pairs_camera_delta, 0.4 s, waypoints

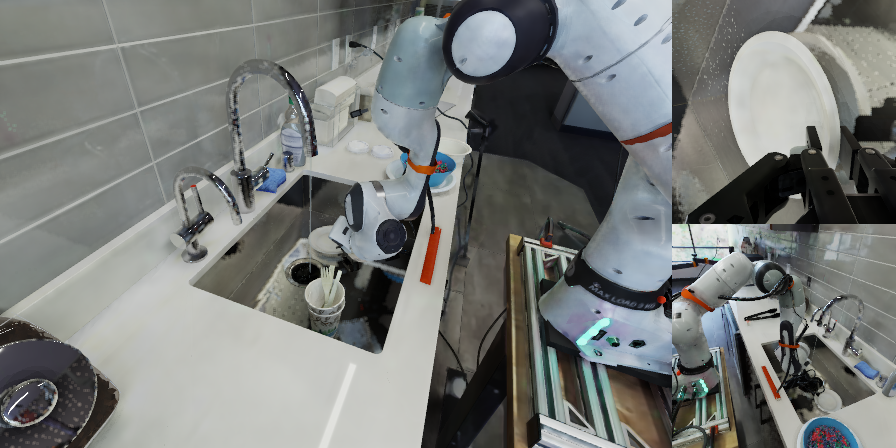R 15 80 981, -29 16 94, 24 97 -9, 19. Camera 685, 6 -80 -60

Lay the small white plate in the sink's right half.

position x=+10 y=-58 z=-14 rotation rx=+0.5 ry=+2.2 rz=+2.3 grip=+17
